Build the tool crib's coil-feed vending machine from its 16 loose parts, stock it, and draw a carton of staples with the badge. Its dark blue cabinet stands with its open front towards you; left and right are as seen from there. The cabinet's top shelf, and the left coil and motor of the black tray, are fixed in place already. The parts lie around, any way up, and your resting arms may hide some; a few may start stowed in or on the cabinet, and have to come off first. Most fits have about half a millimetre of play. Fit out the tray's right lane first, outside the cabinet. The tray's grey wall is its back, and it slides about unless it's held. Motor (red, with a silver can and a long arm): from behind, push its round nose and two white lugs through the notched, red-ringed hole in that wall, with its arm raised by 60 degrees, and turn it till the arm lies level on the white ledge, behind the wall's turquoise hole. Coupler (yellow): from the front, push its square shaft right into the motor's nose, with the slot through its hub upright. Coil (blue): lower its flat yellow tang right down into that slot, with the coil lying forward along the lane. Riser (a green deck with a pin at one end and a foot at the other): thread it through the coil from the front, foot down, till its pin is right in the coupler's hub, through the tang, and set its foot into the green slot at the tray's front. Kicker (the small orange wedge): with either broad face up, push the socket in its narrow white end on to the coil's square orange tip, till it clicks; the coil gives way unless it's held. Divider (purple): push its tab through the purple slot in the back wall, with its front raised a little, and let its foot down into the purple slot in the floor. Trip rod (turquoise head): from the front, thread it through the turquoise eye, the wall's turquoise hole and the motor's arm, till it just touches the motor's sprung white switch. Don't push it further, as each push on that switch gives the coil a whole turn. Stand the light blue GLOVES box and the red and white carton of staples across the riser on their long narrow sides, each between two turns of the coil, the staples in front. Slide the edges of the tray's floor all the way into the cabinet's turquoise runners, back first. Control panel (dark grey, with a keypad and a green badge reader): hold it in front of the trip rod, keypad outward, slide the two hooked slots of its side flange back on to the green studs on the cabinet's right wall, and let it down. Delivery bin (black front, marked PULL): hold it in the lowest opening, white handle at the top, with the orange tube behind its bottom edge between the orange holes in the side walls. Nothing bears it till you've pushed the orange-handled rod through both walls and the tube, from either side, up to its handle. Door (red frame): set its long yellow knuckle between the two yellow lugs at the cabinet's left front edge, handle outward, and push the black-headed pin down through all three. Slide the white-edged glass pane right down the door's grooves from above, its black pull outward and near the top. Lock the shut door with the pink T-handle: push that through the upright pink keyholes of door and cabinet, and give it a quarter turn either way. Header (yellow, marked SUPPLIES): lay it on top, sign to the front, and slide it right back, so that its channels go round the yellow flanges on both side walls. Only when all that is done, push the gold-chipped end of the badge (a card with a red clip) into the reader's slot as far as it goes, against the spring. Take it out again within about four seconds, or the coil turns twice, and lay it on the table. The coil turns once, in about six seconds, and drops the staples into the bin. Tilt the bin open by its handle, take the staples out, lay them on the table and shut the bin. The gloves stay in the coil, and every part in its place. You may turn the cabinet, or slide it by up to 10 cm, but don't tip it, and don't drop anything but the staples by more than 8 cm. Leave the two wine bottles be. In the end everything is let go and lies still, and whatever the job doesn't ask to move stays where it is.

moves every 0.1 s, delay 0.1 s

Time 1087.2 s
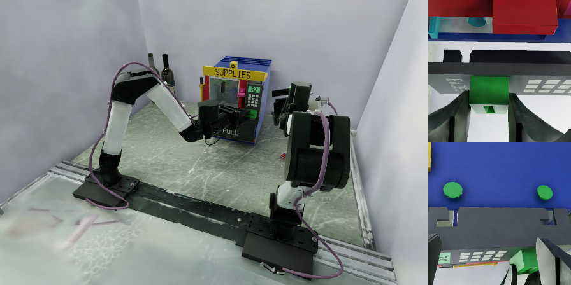C536 R558600450511517598517597482070 L533615457564500577501400499026

L496500508
L497500507
L497500505
L498500504
